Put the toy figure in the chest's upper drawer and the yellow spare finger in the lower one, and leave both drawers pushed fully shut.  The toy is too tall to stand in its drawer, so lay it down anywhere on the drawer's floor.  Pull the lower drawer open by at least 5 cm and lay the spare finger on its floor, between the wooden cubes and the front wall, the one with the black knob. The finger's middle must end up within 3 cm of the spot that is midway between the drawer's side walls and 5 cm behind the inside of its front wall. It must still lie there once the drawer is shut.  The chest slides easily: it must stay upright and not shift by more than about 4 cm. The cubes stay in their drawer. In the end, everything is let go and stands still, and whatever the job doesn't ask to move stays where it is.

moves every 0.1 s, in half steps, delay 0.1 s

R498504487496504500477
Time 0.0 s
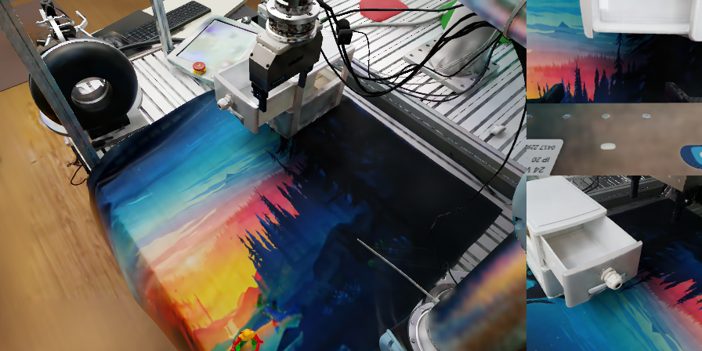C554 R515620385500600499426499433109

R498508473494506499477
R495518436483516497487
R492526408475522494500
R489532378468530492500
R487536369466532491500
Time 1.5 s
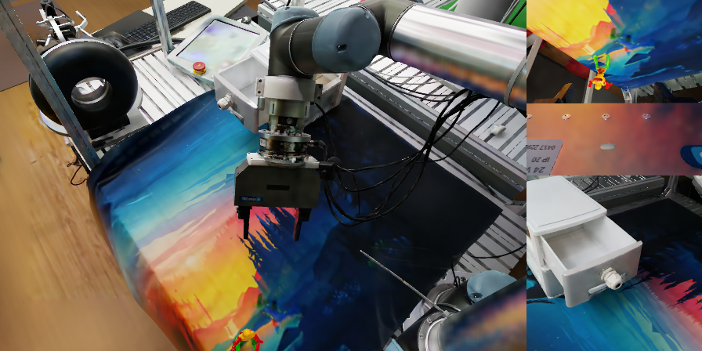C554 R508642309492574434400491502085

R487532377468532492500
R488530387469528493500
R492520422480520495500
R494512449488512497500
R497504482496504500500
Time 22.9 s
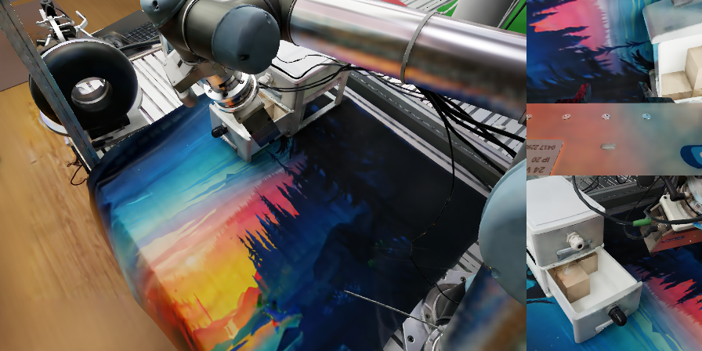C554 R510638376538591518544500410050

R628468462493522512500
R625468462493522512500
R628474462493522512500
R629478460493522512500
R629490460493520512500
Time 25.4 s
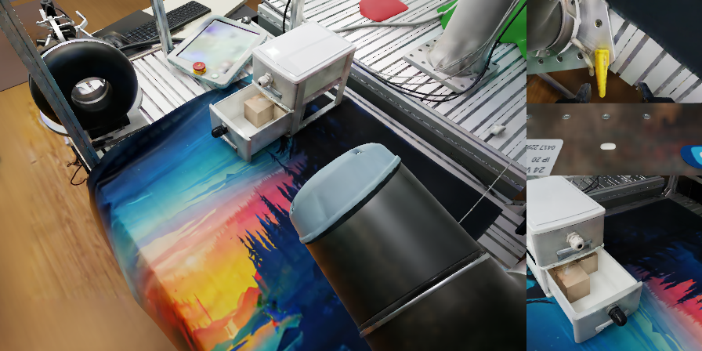C554 R633647314494598479474478406050

R501522472
R499508490
R501504494
hold
hold
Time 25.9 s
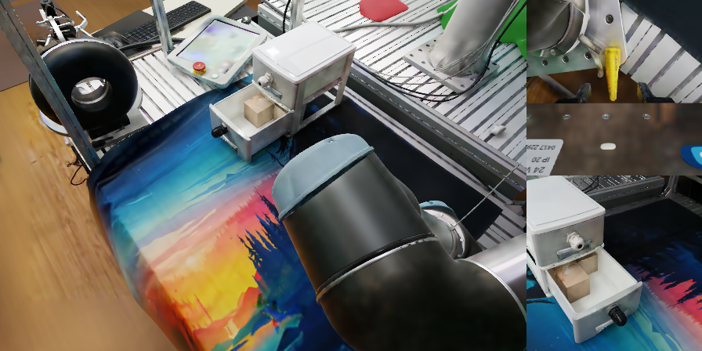C554 R633652308493597479473478406050

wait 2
R501506498
R499512497
R498530492
R498544487
R499558483
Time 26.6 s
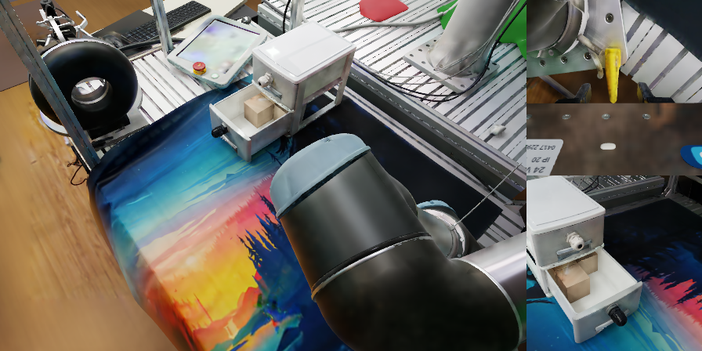C554 R633655307494598479472478406050

R497564482
R496562483
R497556486
R499542490
R498532492
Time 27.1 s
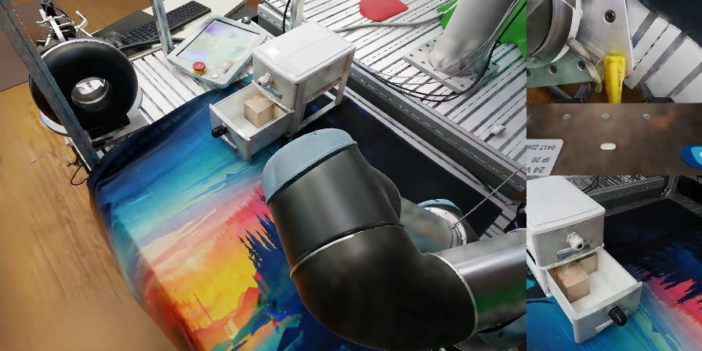C554 R633669303494598479472478406050

R498518496
R499512497
R500504500500498500460
R500502500500498500460
R500500500500500500471
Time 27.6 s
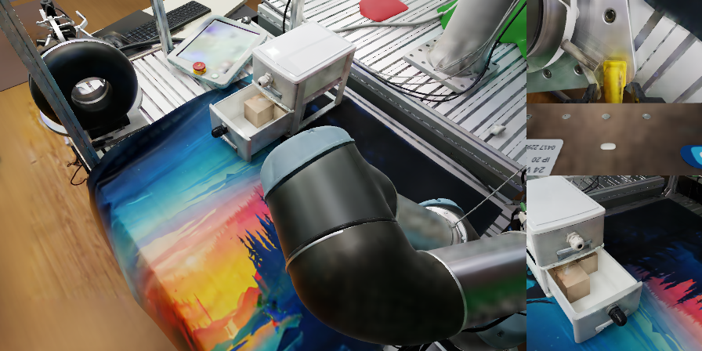C554 R632673303494598479473478406029

R500500500500500500485
R500500500500500500485
R500500500500500500485
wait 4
R499492502
R501484503
R504456509
R505436515
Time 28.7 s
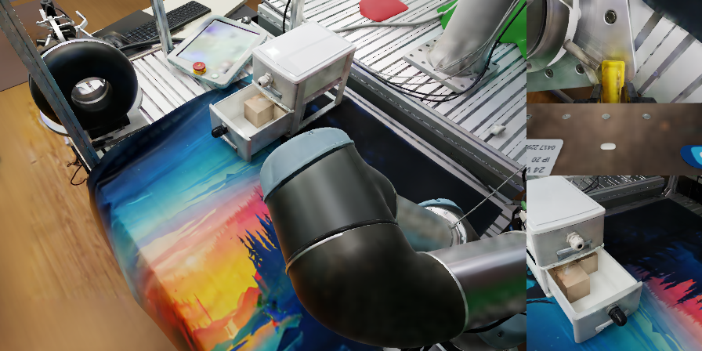C554 R632671303494597479473478406022

R505410529
R503400540
R499402566500498500490
R493414583500496500490
R486430606501494498490
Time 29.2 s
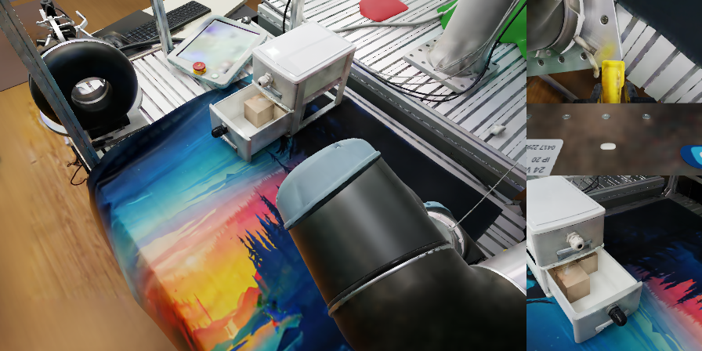C554 R633650312494597479473478406022

R482438616503494499490
R462454613503494499490
R447464601503494499490
R413480580502492497490
R394490568505490496490
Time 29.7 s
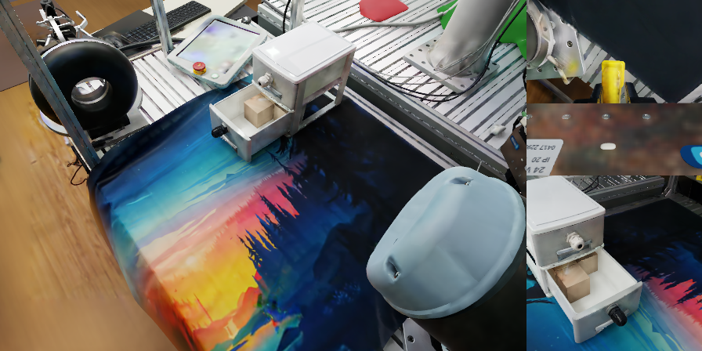C554 R625639336496598480478480405022

R375498557505490496490
R375500554505490496490
R369500551503490495490
R369502551505488496490
R366502553505488496490
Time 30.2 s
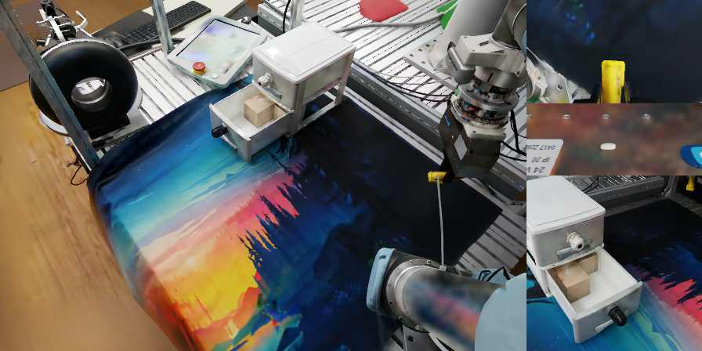C554 R600638348501598483484483403022

R363502554504488498490
R363500554505490496490
R367500551505490496490
R369502551505490496490
R369502551504490498490
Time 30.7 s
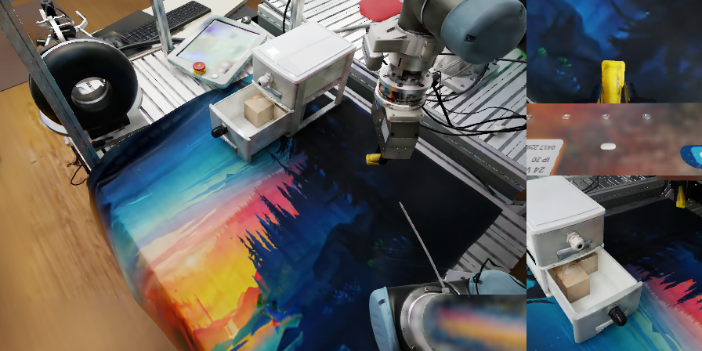C554 R566639361506599487493487401022

R369502551504490498490
R368502552505488496490
R368504552503488495490
R369504551503490495490
R372504554505490496490
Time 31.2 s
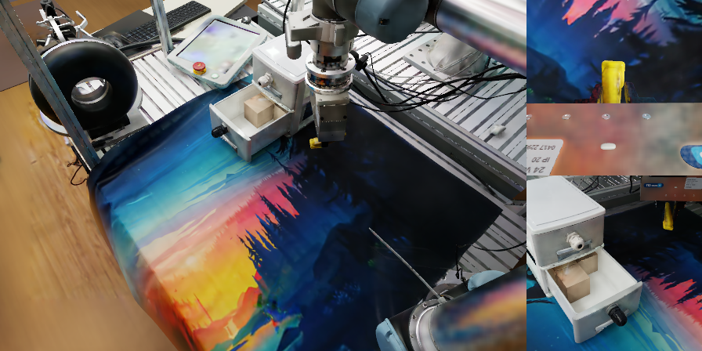C554 R536639373510599491501491400022

R375504557505490496490
R385508572504490498490
R395514581502492497490
R409520597501494498490
R414522604501496498490
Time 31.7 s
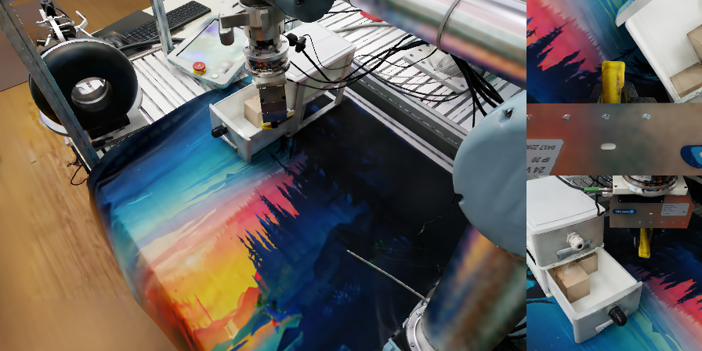C554 R511641387513599494508493401022

R428520601501496498490
R435520589
R456514560
R470510540501498498490
R488504516
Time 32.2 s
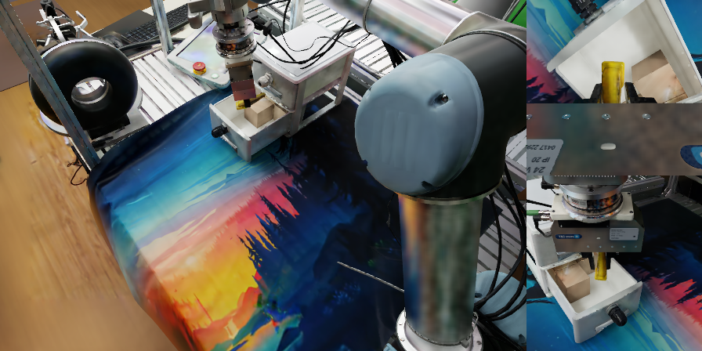C554 R495645408514599496510494401022

R494502506
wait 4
R500510500
R500518500
R501540503
R502556501
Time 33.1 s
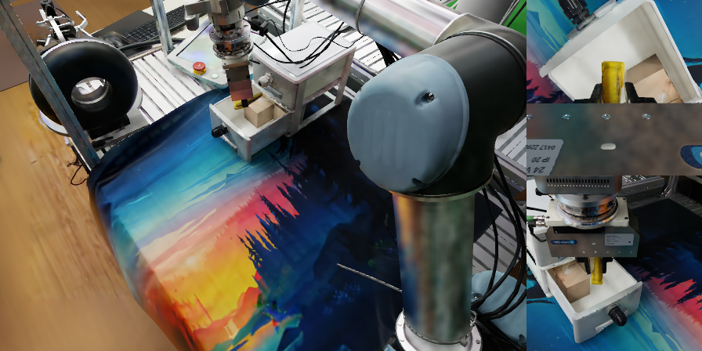C554 R494646410515599496511495401022

R502574501
R503578502
R503574502
R503564502
R502548501
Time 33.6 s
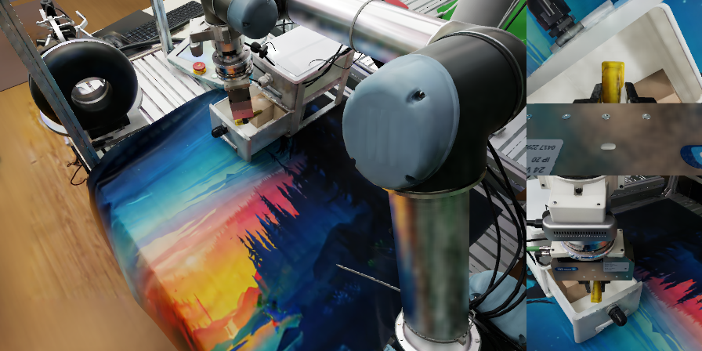C554 R494663410515599496511495401022

R502536501
R502520501
R502514501
R500506500500500500514
R502504501500500500514
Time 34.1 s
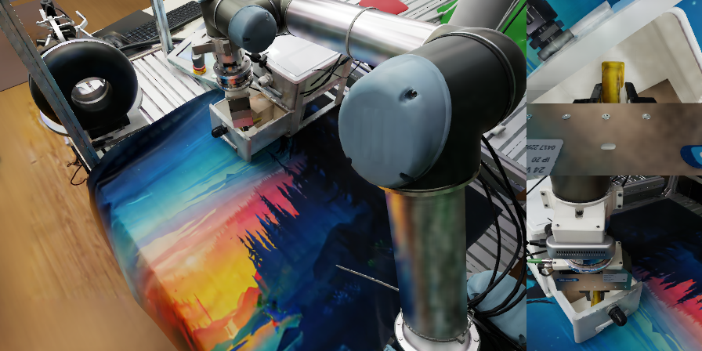C554 R494669410515599496511495401024

R502502501500500500510
hold
hold
hold
hold
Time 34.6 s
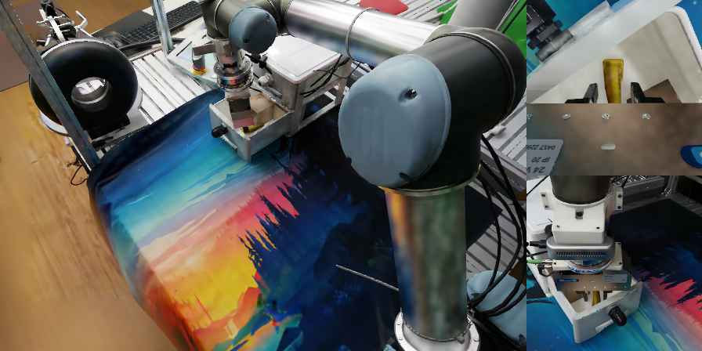C554 R494669410515599496511495401035

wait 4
R498492499
R498484499
R496460495
R492438495
R486416489501496498500
R481410486501494498500
R473420479506482490525
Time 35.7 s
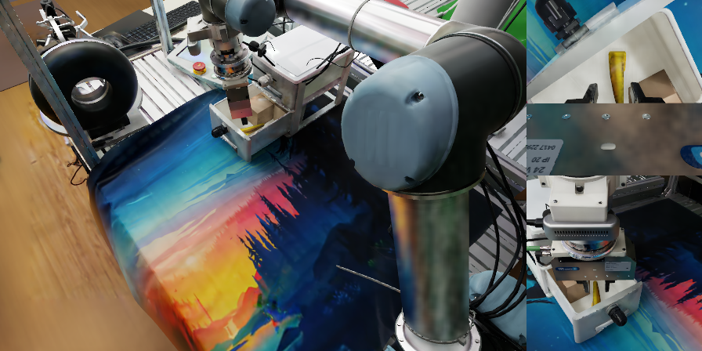C554 R493658409516599496512494401035

R466434474511472483525
R459460467516456475513
R456478465517448468500
R452500463519444465500
R449514464522446464500
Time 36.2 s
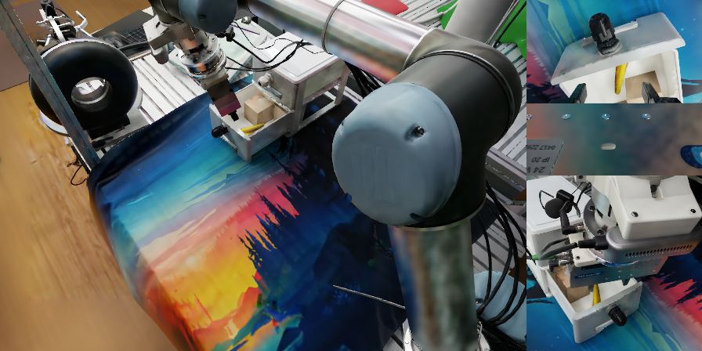C554 R485647402531594513540500408059

R456542468519454469500
R464564471517464473500
R480574483511478483500
R489572491508488491500
R500552500504496498500
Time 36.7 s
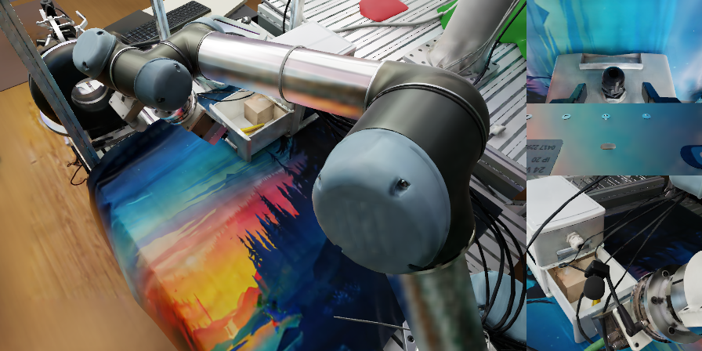C554 R477659397543583536565500424059

R500536500
R502514501
R500506500
hold
hold
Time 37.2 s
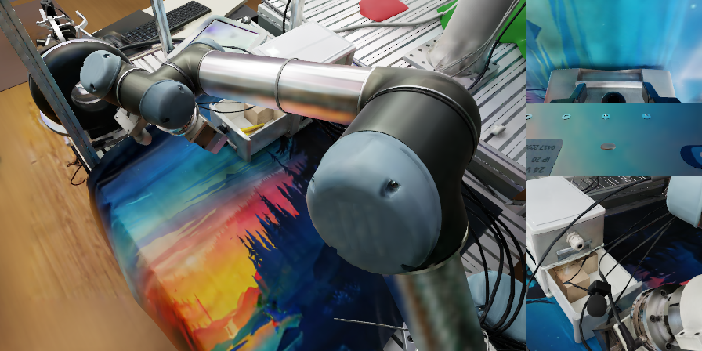C554 R477665397543582538566500425059

hold
R502500504
R507500507
R520502517
R529502525
R542500538
R551498546
R561498554
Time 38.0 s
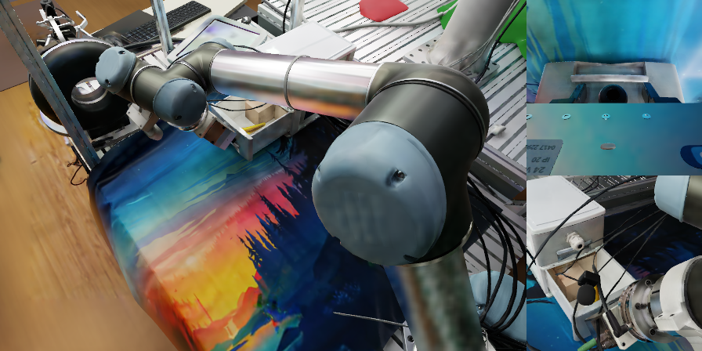C554 R483666402543582538566500425059

R564496556
R566496557
R566496557
R563496558
R562496555
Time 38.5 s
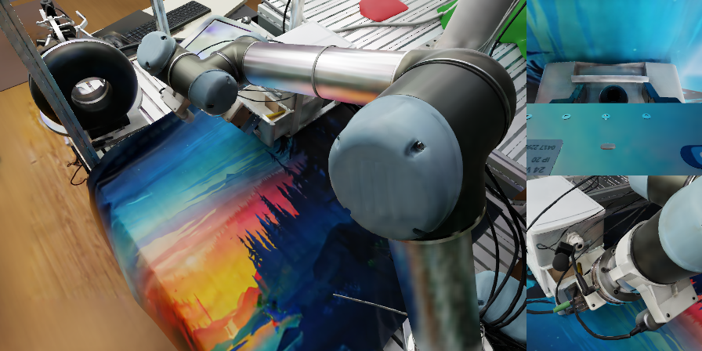C554 R498666415543582538566500425059

R553496547
R547496541
R533496530
R526496523
R513496513
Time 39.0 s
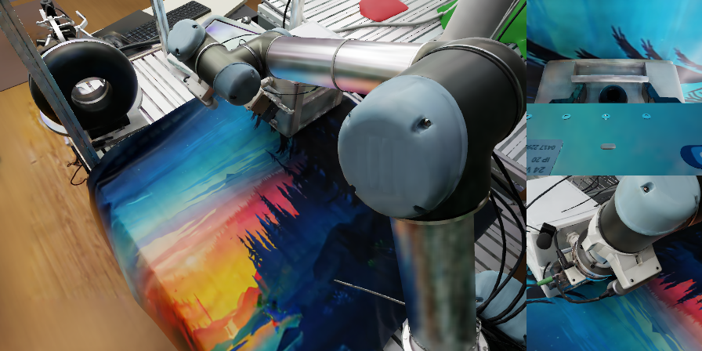C554 R508666424543582538566500425059

R509496508
R503496502
R502496501
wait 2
R494494494
R486492489
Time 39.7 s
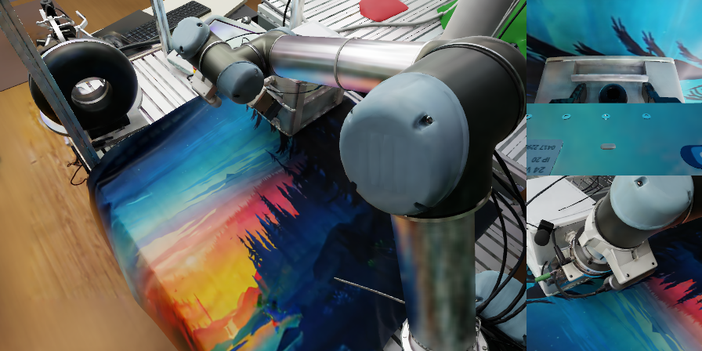C554 R510666426543582538566500425059

R464484471
R448476458
R433456442
R427440436
R429428439
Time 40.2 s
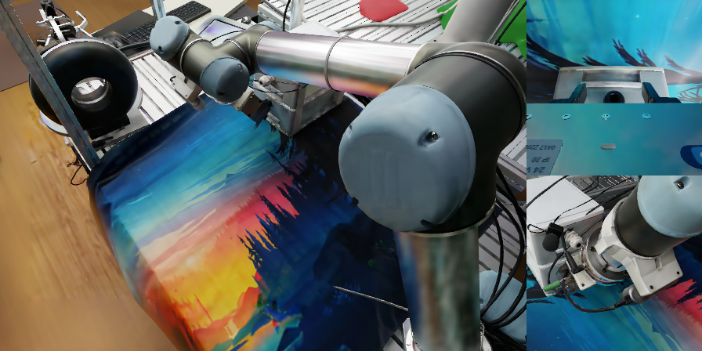C554 R500660417543582537566500425059

R438430448
R458446465
R471462475
R487484490
R492492495
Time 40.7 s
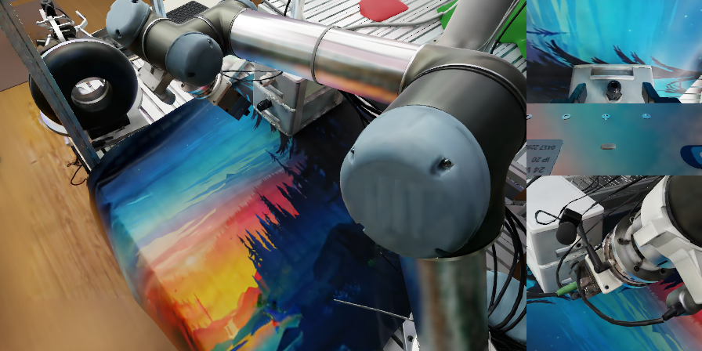C554 R490647408543582538566500425059

hold
hold
hold
hold
hold
